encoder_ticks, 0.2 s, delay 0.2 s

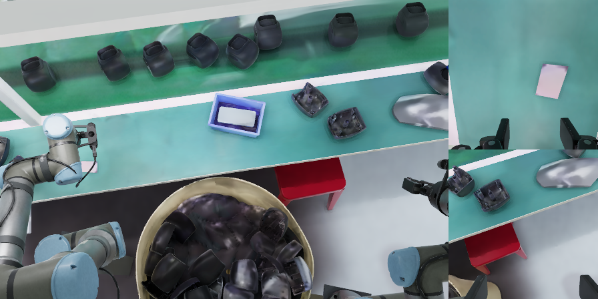R joints -73 -55 -112 -78 83 15, 375 -536 416, 46 0 -89, 0 -100 0, 87. L joints -64 -73 -137 -52 99 94, 352 544 141, 5 18 -98, -92 -37 -11, 53. Camera 27 -50 1485, 30 6 -95, 19 -98 0
1217,1426,773,1160,2996,2215,87,1321,1221,487,1454,3178,3118,53

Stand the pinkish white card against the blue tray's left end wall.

1217,1426,773,1160,2996,2215,87,1281,1176,418,1534,3238,3247,53
